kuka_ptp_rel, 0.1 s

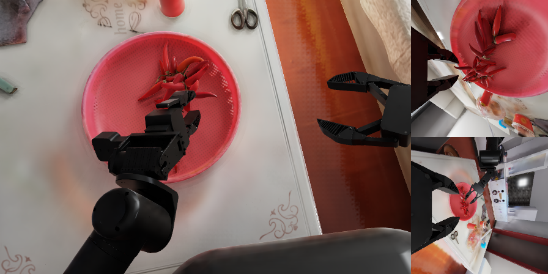R joints 25 -90 26 -118 -48 -24 14, 326 -204 286, 45 80 -40, 87 -49 0, 66. L joints -1 22 -41 -110 128 -28 39, 413 12 134, 57 -45 -69, 79 7 61, 33. Camera 151 33 971, 22 -4 -97, -19 -98 0

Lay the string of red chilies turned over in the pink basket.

R: GRIP(66.0)
L: PTP_REL {A1 1.27, A2 2.21, A3 1.68, A4 -3.87, A5 0.49, A6 -0.59, A7 1.83}
L: GRIP(33.8)
